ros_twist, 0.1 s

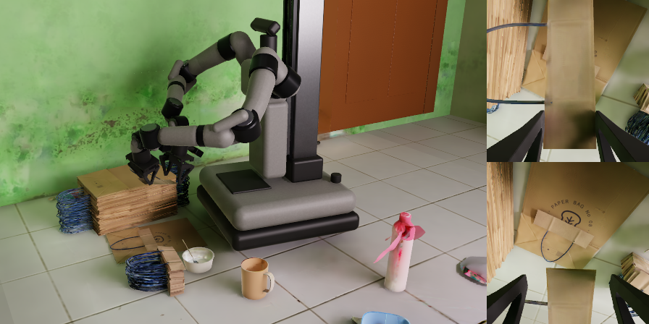R 384 -7 242, 24 -6 -97, -48 86 -17, 71. L 490 59 274, -14 -32 -94, -44 87 -23, 43. Base. Camera 740 1683 921, -32 -88 -34, -94 34 0

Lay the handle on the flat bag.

right_twist: {linear: {x: 0.028, y: 0.010, z: -0.010}, angular: {x: 0.00, y: 0.00, z: 0.00}}
right_gripper: {position: 0.071}
left_twist: {linear: {x: 0.003, y: 0.000, z: 0.004}, angular: {x: 0.00, y: 0.00, z: 0.00}}
left_gripper: {position: 0.038}
cmd_vel: {linear: {x: 0.000, y: 0.000}, angular: {z: 0.00}}
